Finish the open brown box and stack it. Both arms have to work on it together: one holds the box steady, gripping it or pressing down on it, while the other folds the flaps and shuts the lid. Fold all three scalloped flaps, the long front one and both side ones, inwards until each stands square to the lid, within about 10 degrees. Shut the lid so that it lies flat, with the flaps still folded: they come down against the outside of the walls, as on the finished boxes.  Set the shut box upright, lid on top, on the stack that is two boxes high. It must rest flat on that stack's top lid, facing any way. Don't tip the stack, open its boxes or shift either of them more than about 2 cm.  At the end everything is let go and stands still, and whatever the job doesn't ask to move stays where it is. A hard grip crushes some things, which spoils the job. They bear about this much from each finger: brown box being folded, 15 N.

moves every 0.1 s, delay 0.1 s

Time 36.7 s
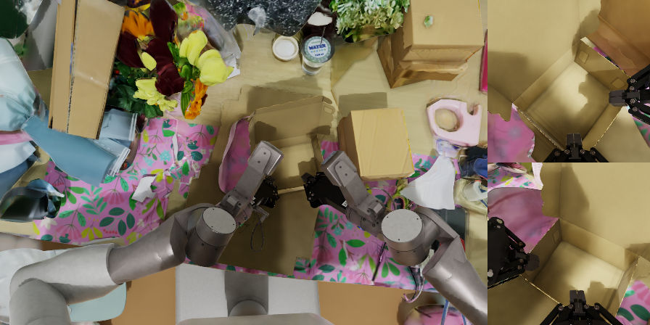C576 R530724296441563551570507571000e624669205 L514726296548573549578491438000e408691239

R493503485500489502500 L488500496501504499500
R493504486500490502500 L489499497501503500500
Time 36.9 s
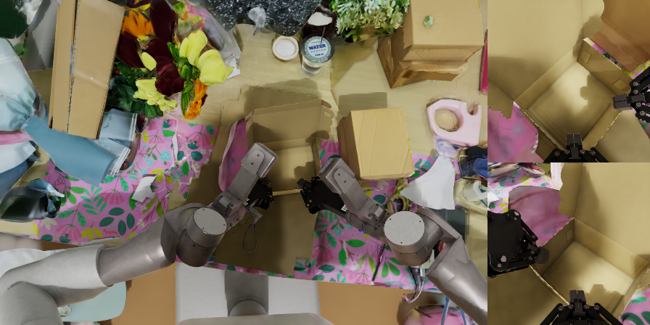C576 R528724293436561546563508577000e625666206 L511726296550572548576490435000e404689238

R495504490500492501500 L492499498
R497503493500494500500 L495499498500502500500
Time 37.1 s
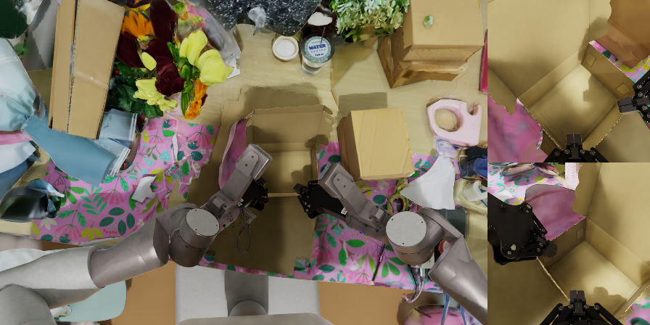C576 R526724291432560543558508581000e626665207 L510726295551572548575491434000e402688238

R500499497500498500500 L498496499
R502496500499501501500 L499492501501500500500
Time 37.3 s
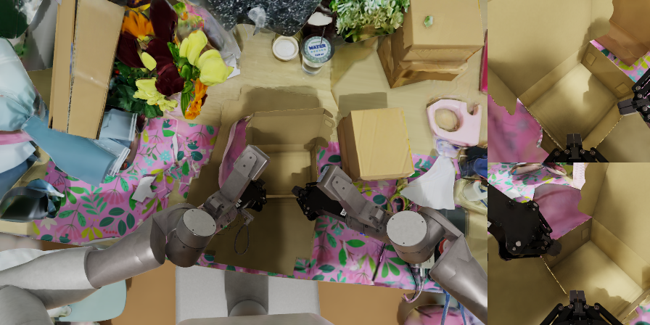C576 R526724290431560541557508582000e626664207 L509725295551572547574490433000e401687238

R502488499499508510500 L504481504505497498500
R502481498500514518500 L508472505508495497500
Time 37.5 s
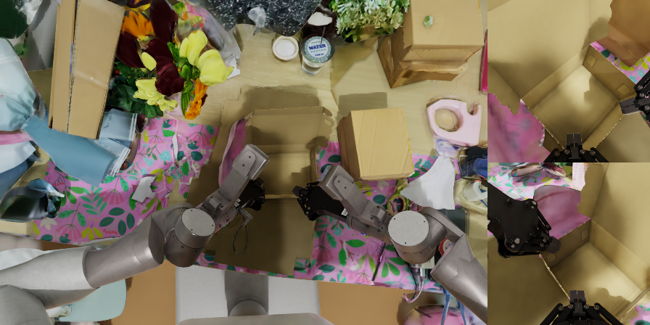C576 R526720292429554546560512579000e627663205 L509722296550570550576492435000e402687238

R504492491498515518500e494502464 L509471505511494495540
R504499490497514518500e488512460 L508473506513492494540
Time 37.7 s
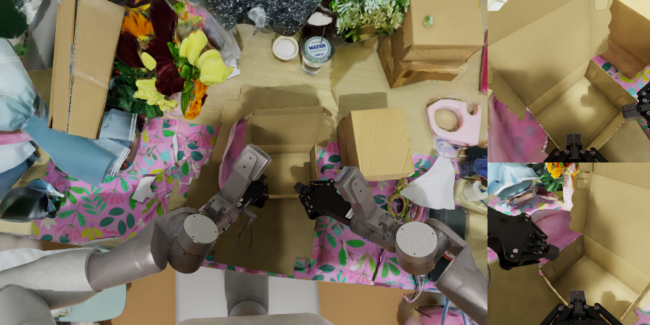C576 R526717290428544554566520572000e626663199 L511715298550563559579495438009e403689237

R504500491497515518500 L506478506515490494540
R505502492498515517500 L507478507517490493523
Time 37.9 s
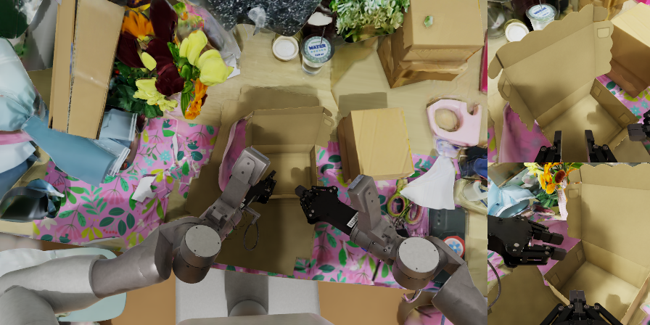C576 R527716289428534561570530565000e623665191 L511709301547553570583499445041e405691236

R504504493498511514500 L506486503513492494510
R503505493498508510500 L504492502509494496500
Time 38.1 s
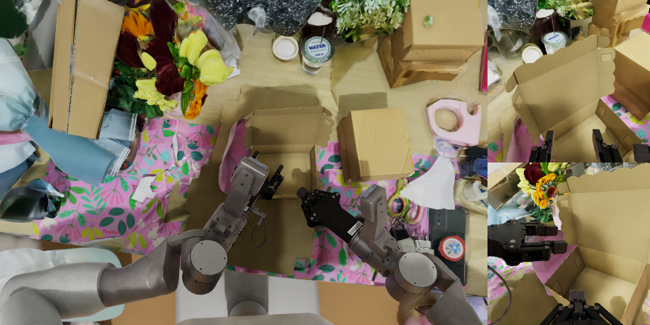C576 R527716288431526567571538559000e620667186 L512705302545542579587500451050e407693235

R502503496499504505500 L502498500504497498500
R500504497 L502502499
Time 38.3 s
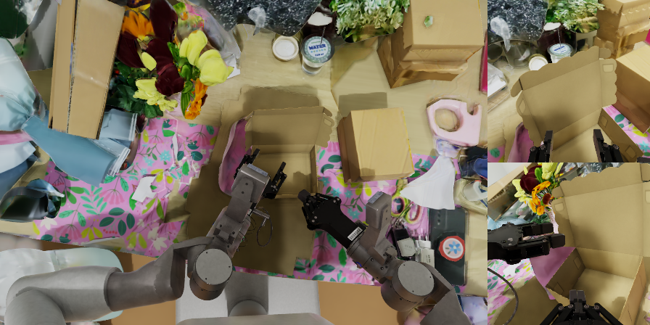C576 R528716287432524570572541556000e618668183 L513704302543538581588500453050e408694234

R500503499
hold
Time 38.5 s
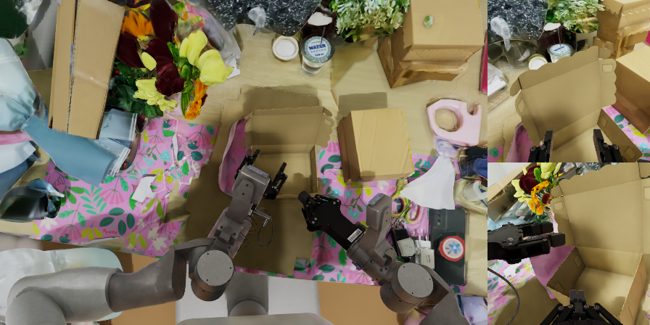C576 R528716287432524570572541556000e618668183 L513704303543539581588500453050e408694234

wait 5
R501506506 L490505506501492506500
R501513513 L481511512502484511500
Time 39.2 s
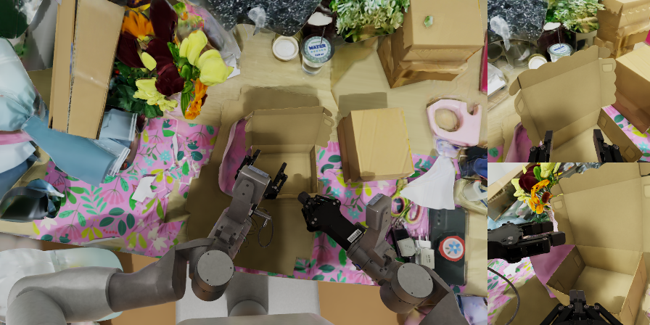C576 R528717287432524569571542556000e618669184 L510705304537539584591504458050e411695234

R501515513 L482515514502482511500
R500513510 L481517517502482512500e538522483
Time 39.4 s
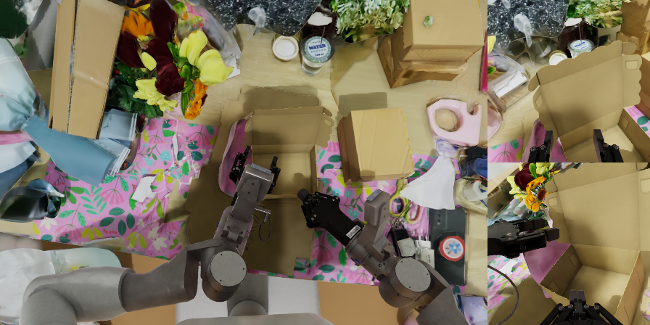C576 R528721290432524569572542556000e617672185 L506708307522540589595513471050e417699233

R500509506 L489514518501490507500e527517482
R500507503 L496514516498496501500
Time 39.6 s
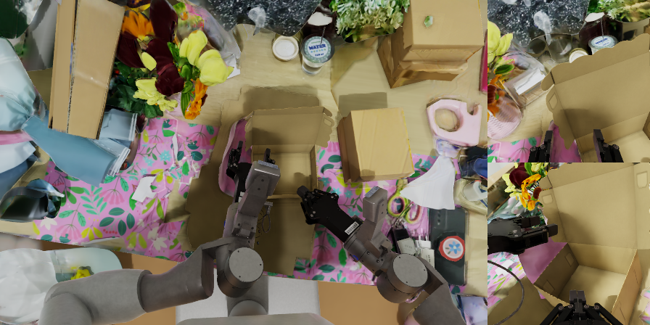C576 R528723292432524569572542556000e616674186 L504711311513539591596519479050e422702231

R500505501 L497507516
R500505500 L500503514
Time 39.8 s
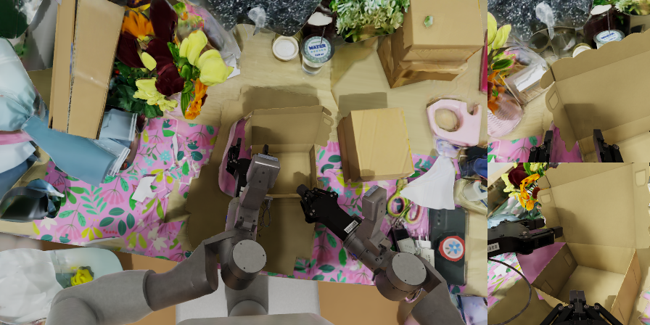C576 R528723292432523569571541556000e615675186 L503713314511540591596519480050e424703230

R501505500 L505501508e515508487
R501505500 L510499502e521512481
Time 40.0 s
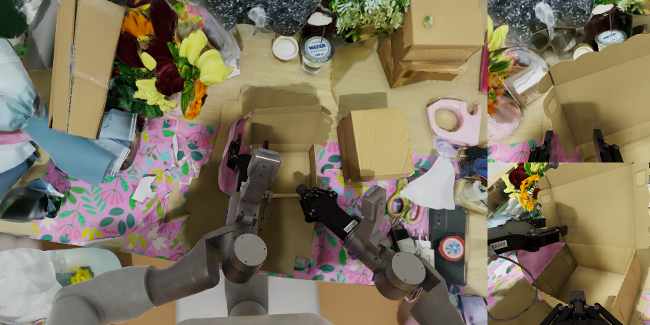C576 R528723292432522569571541557000e615675186 L504711317511538592596521480050e426704229

R501505499 L513504496
R501505499 L514502497
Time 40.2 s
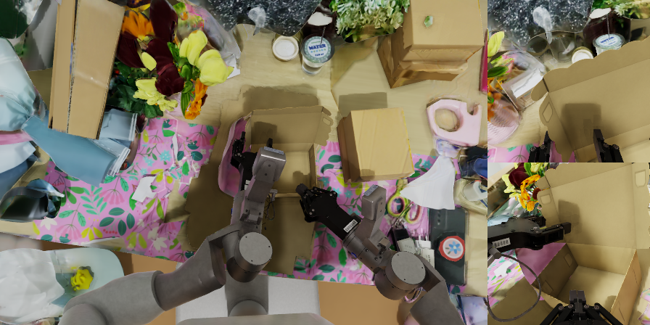C576 R528723292432522569571541557000e615675186 L507713315511540591596519480051e430705227

R501505499 L510500499
R502505499 L507500499e515506486
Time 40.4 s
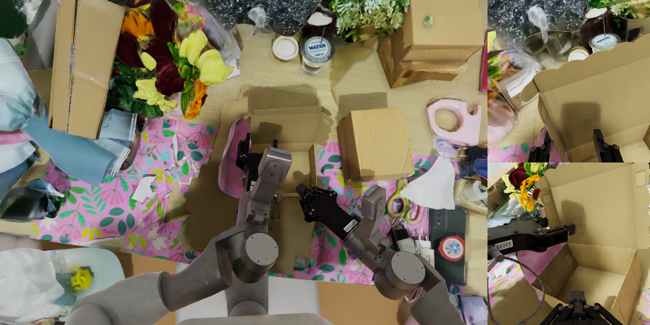C576 R528723292432522570571541557000e615675186 L509712315511540591596519481051e432706226

R501505499 L501500499e511506481
R501504499 L496503497
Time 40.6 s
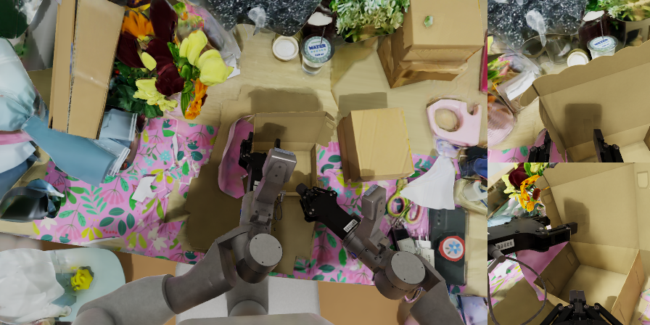C576 R528723292432522570571541557000e615675186 L510712315511539591596520480051e434707223

R501504498 L494500493
R501505498 L493497489
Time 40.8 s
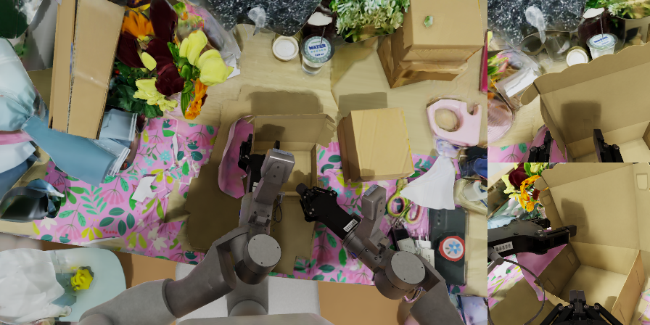C576 R528723292432522570571541557000e615675186 L509712314511540591596519480051e434707221

R501505498 L496495482e502504477
R501504498e500500499 L499497487e502503485
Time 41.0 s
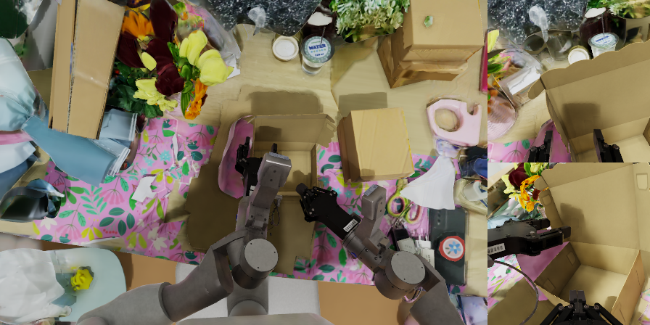C576 R528723292432522570571541557000e615675186 L507711311510539592596521481051e433708218

R501504498e500500499 L502502493e498500501
R501504498e500499499 Le494498511
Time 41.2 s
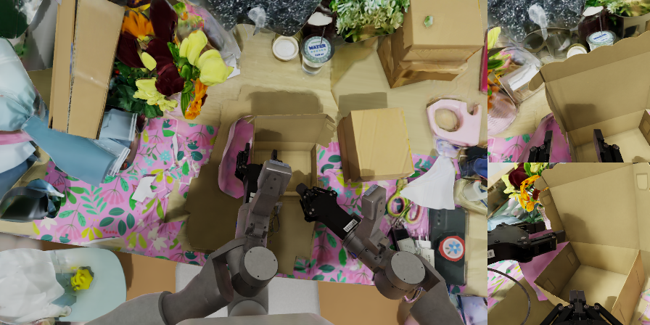C576 R528723292432522570571541557000e615675186 L508711309511540591596519480051e433708217

R501504499 L500494490
R501504499 L513492493500504496500
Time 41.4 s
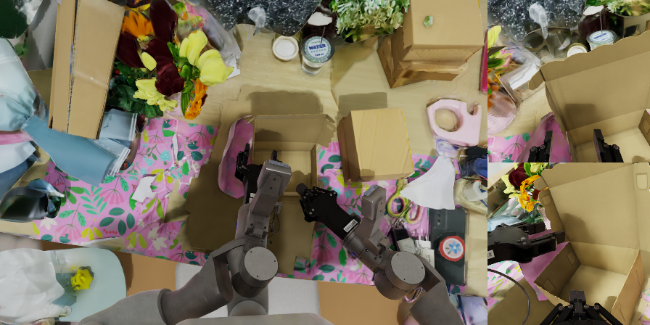C576 R528723292432522570571541557000e615675186 L507710308510540591596519481051e433708218

R501504498 L527494501498508490500
R501504498 L538493510499509487500
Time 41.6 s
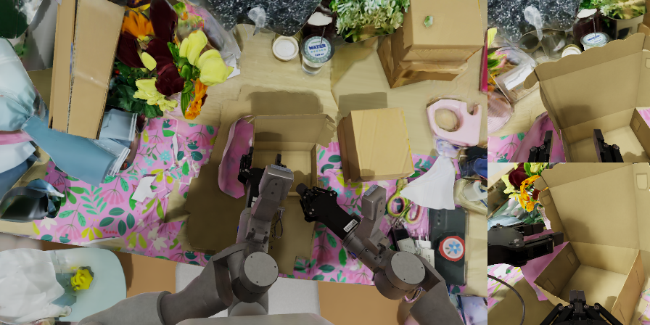C576 R528723292432522570571541557000e615675186 L514710307519541589596512474051e433708219

R501504499 L545493514499509485500e516500510
R501504499 L547494515501502489487e536501509
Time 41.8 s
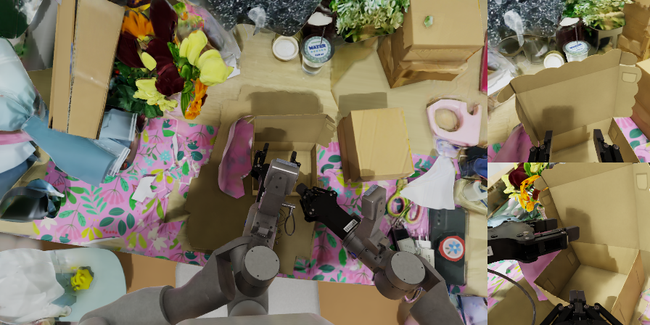C576 R528723292432522570571541557000e615675186 L524708309530539587594501467051e437708221

R501504498e500499500 L525496510502497496487e525500510
R501504498e500499500 L511499502500499499491e506498512
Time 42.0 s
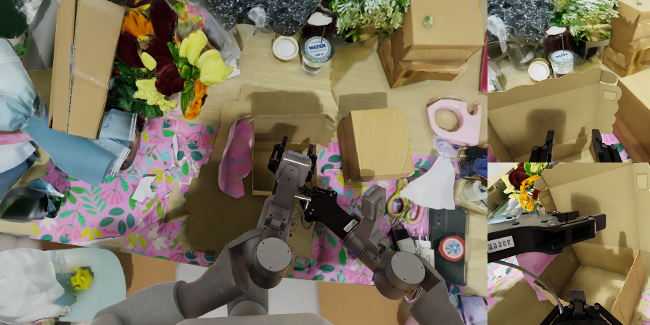C576 R528723292432522570571541557000e615675186 L530707311529537588595498469040e441708223

R501504499 L519498507502496498500
R501504499e500499500 L519497507502496498500e520497512
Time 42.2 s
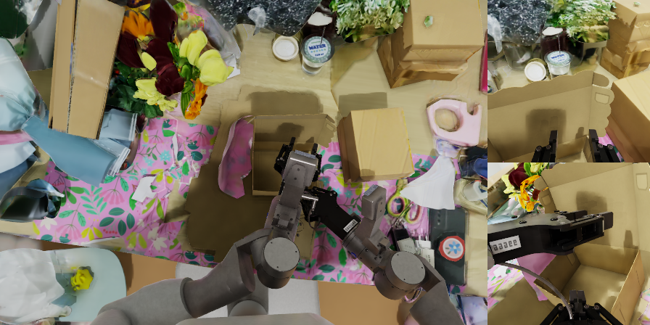C576 R528723292432522570571541557000e615675186 L532707313527535590596497473038e445707225

R501504499e500499500 L511499501e506497512
R501504499e500499500 L499499502e495496513
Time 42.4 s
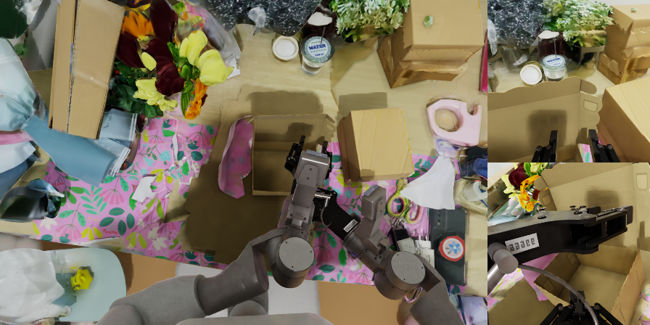C576 R528723292432522570571541557000e615675186 L535707313527535590596495473038e447707227

R501504498e500499500 Le493496513
R501504498 L514498507503494499500
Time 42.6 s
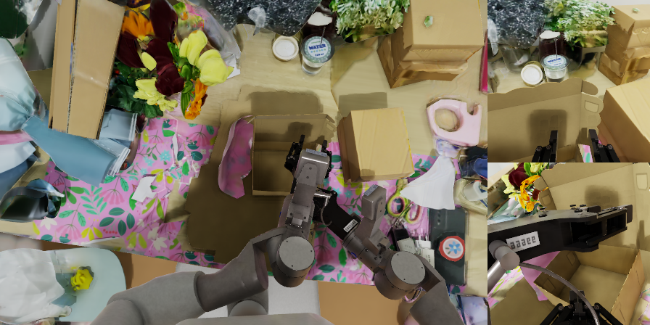C576 R528723292432522570571541557000e615675186 L535707313527535590596495473038e448706229

R501504499e500499500 L514498507502494499500e522496508
R501504499e500499500 L511500500e507495511
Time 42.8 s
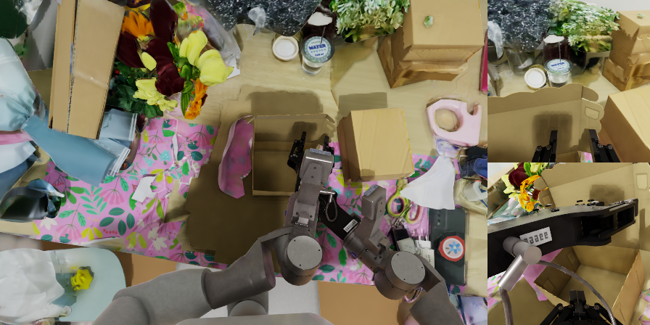C576 R528723292432522570571541557000e615675186 L539706314523533591597495478038e451705231

R501504498e500499500 Le495495514
R501504498 L514498506502494499500
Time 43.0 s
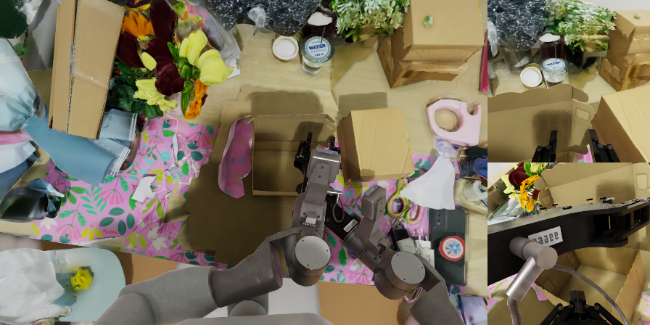C576 R528723292432522570571541557000e615675186 L539706314522534591597494478038e453704233

R501504499 L514500512503494499500
R501504499 L510501511
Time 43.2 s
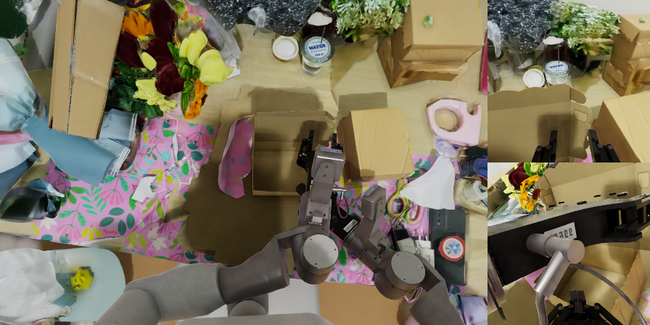C576 R528723292432522570571541557000e615675186 L543706316519531593598493483038e456703234

R501504498 L497504512
R501504498 L497503511e502500498
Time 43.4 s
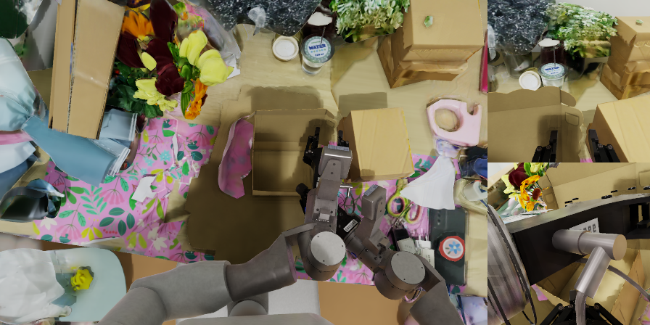C576 R528723292432522570571541557000e615675186 L543706319518531593598494483038e458703234

R501504499 L494502505e500503494
R501504499 L491503498
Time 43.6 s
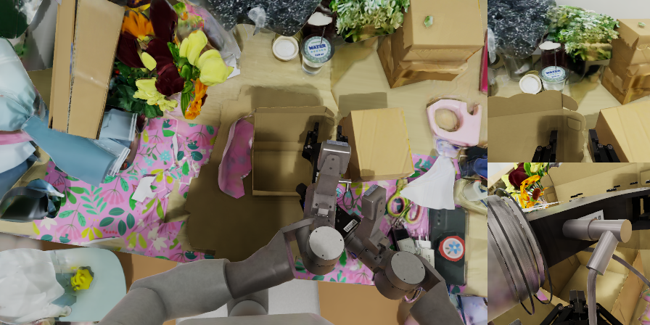C576 R528723292432522570571541557000e615675186 L542707320518531593598494483038e457703234

R501504498 L489500496
R501504498 L487500496
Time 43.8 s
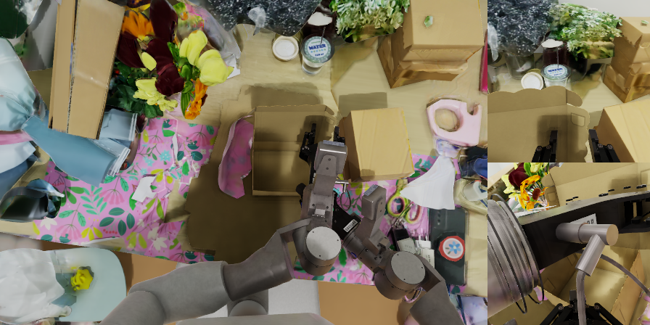C576 R528723292432522570571541557000e615675186 L540707319518531593598494483038e456704233

R501504499 L485500497
R501504499 L485500497e491505491
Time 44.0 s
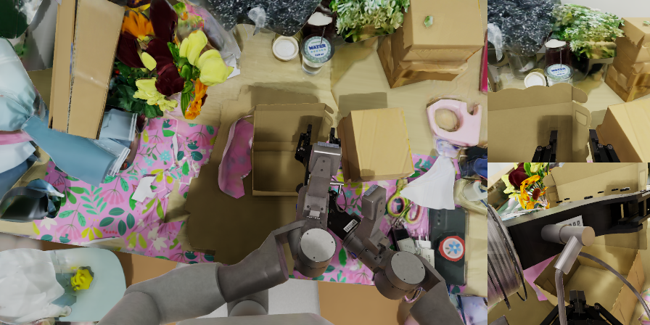C576 R528723292432522570571541557000e615675186 L537706319518531593598494483038e454705231

R501504498 L490500498e496504490
R501504498 L496502499
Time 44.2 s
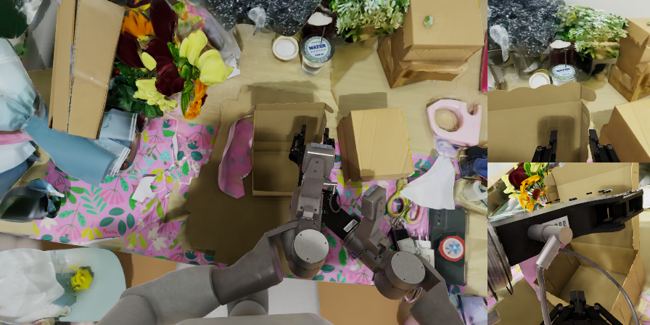C576 R528723292432522570571541557000e615675186 L535706318518531593598494483038e453705230

R501504499e501499500 Le498499504
R501504499 L504500499
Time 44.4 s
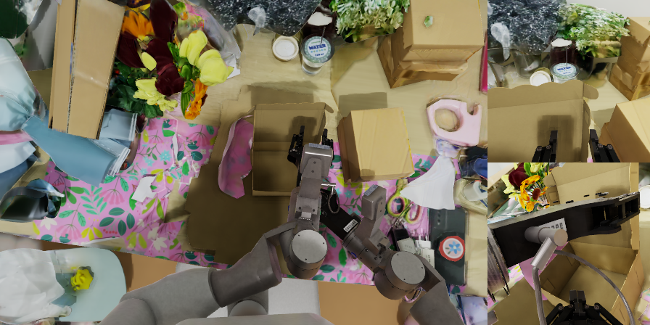C576 R528723292432522570571541557000e615675186 L535707318518531593598494483038e453705229

R501504498e501499500 L504499499e501497508
R501504498 L507499499
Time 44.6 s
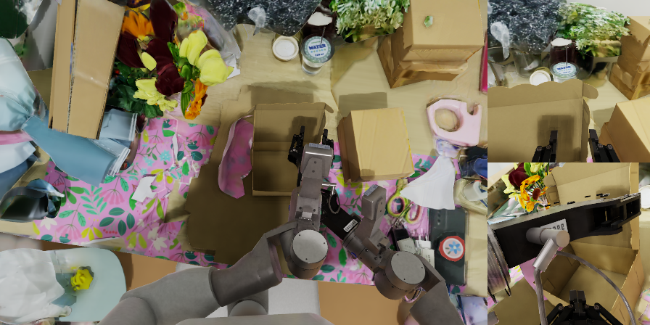C576 R528723292432522570571541557000e615675186 L536707318518531593598494483038e453705230

R501504499e501499500 L505499500e502497508
R501504499e501499500 L503500500e499496511
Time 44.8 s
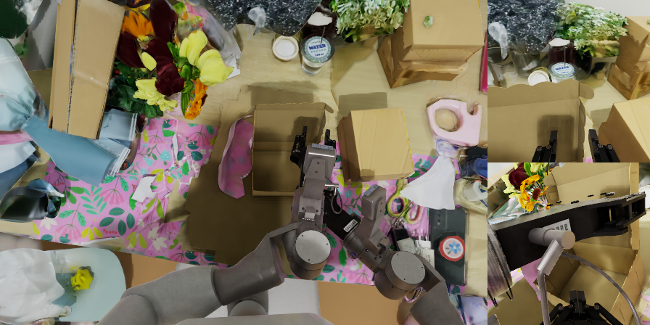C576 R528723292432522570571541557000e615675186 L537706318518531593598494483038e453705231

R501504498 L501497490
R501504498e501499500 L499497490e498500502
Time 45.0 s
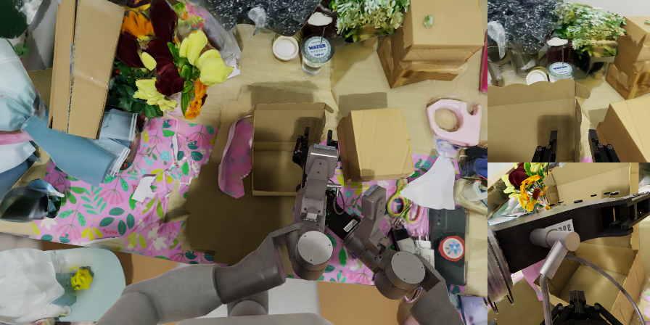C576 R528723292432522570571541557000e615675186 L537706317517531593598494484038e453704232

R501504499e501499500 L501500494e497498507
R501504499 L500499489
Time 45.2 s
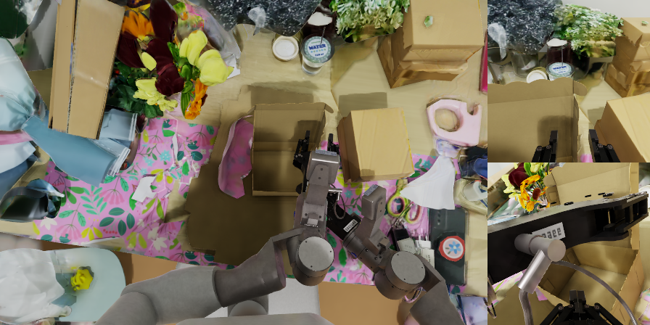C576 R528723292432522570571541557000e615675186 L537706315518531593598494483038e453704232

R501504498 L498491486499500501500
R501504498e501499500 L499494490e497499504
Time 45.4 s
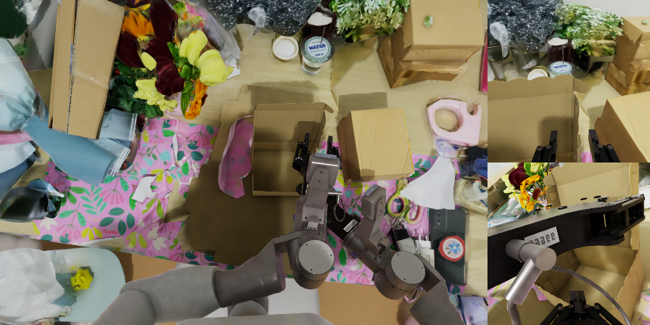C576 R528723292432522570571541557000e615675186 L537704312518532593598495483038e453704233

R501504499 L498493493
R501504499 L486482500496501499500
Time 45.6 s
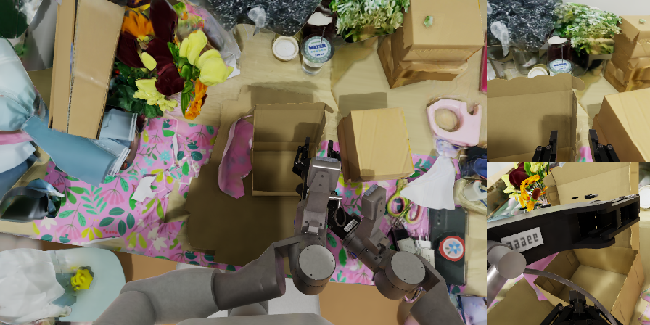C576 R528723292432522570571541557000e615675186 L537703311517532593598495483038e452704233

R501504499 L476472506491503498500
R501504498 L466463513490502496500e499503491
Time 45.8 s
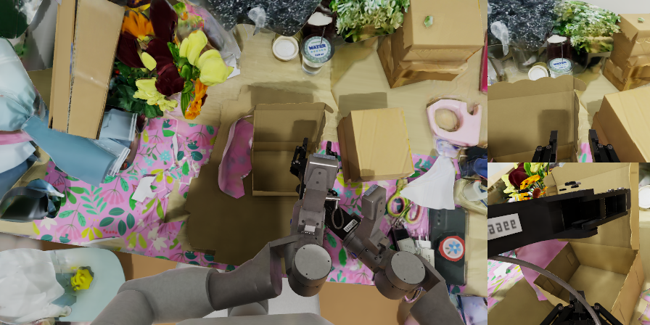C576 R528723292432522570571541557000e615675186 L533699312520539590598493481038e451704233

R501504498 L463461515489502496500e511504487
R501504499 L470472510489501496500
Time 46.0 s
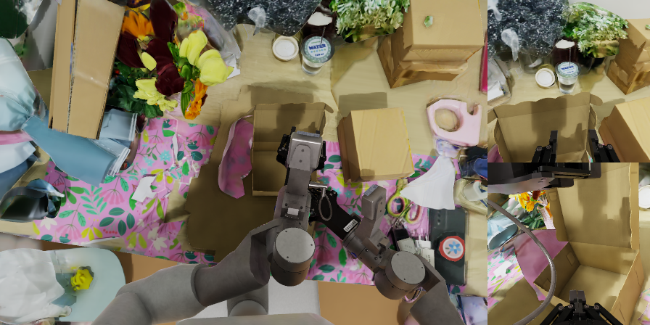C576 R528723292432522570571541557000e615675186 L526692315523547585597491479038e453705231

R501504499 L477477508494500497500
R501504498 L490489503496501497500
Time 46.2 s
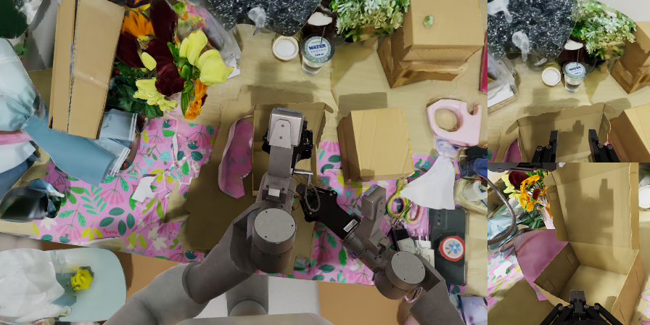C576 R528723292432522570571541557000e615675186 L521687317524550583597489479038e456705228

R501504498 L497496501
R501504499
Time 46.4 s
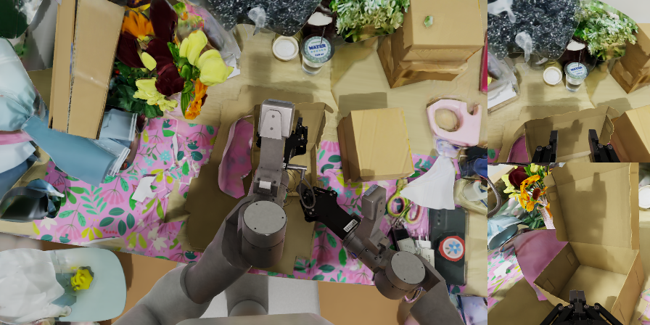C576 R528723292432522570571541557000e615675186 L520686317524551582597487479038e458705227

R501504499 L502498499
R501504498 L502498499
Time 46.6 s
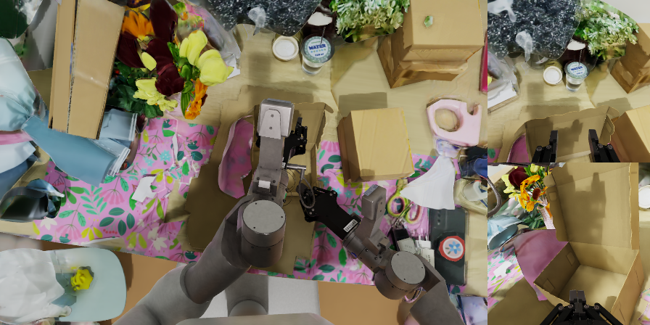C576 R528723292432522570571541557000e615675186 L520686317524551582597487479038e458705227

R501504498 L501498499
R501504499
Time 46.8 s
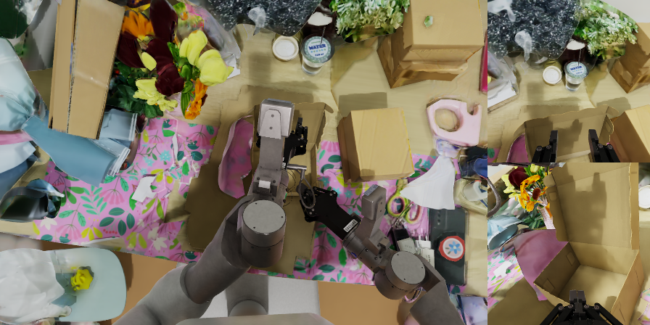C576 R528723292432522570571541557000e615675186 L520686317525551582597486479038e458705227

R501504499
R501504498
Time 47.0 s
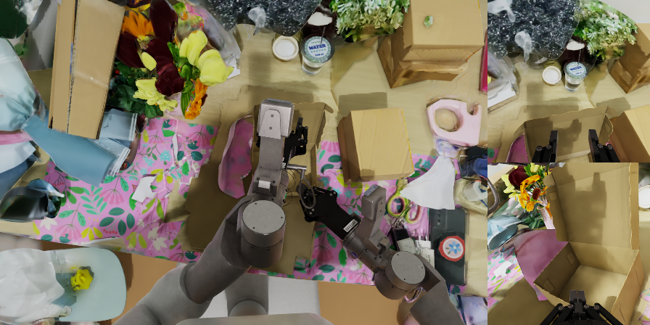C576 R528723292432522570571541557000e615675186 L520686317525551582597486479038e458705227

R501504498
R501504499
R501504499
R501504498
R501504498 L498501515500501500500
R501503499 L495501531500503499500
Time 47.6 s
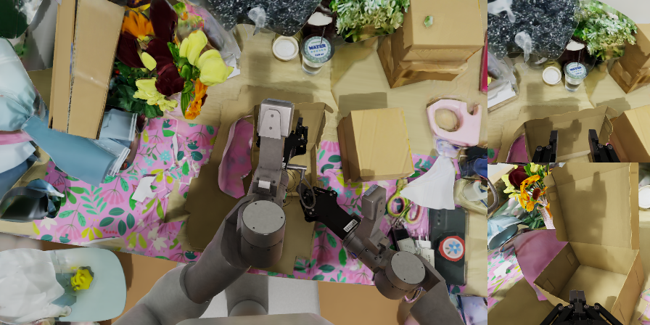C576 R528723292432522570571541557000e615675186 L521686318527551582596486478038e457705229

R501503499 L492503534
R501503498 L493504528501501501500e478491528
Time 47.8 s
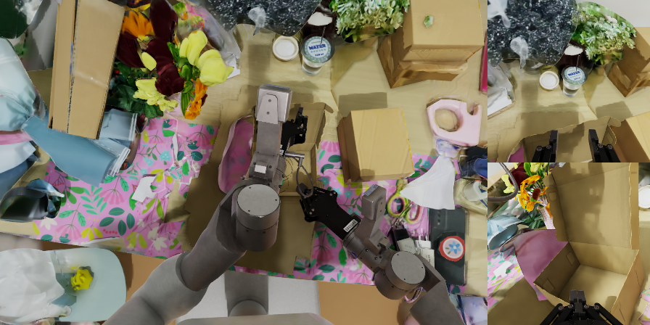C576 R528723292432522570571541557000e615675186 L519686326528551582596485476038e455703234

R501503499 L500509518e477492523
R501503499 L500511513
